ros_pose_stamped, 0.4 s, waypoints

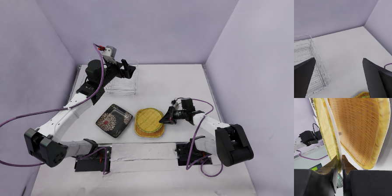R 170 -117 81, 17 84 -51, -15 -49 -86, 6. L 381 82 362, 83 -56 -5, -53 -81 26, 88. Camera -123 1 852, 52 -3 -85, -3 -100 2
right_pose: {position: {x: 0.1702, y: -0.1168, z: 0.0808}, orientation: {x: -0.863, y: 0.107, z: -0.039, w: 0.492}}
right_gripper: {position: 0.0064}
left_pose: {position: {x: 0.3806, y: 0.0818, z: 0.3616}, orientation: {x: 0.713, y: -0.122, z: 0.628, w: 0.287}}
left_gripper: {position: 0.0878}

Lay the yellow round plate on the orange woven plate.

right_pose: {position: {x: 0.1754, y: -0.1151, z: 0.0407}, orientation: {x: -0.870, y: 0.098, z: -0.063, w: 0.480}}
right_gripper: {position: 0.0000}
left_pose: {position: {x: 0.3806, y: 0.0818, z: 0.3617}, orientation: {x: 0.712, y: -0.122, z: 0.629, w: 0.287}}
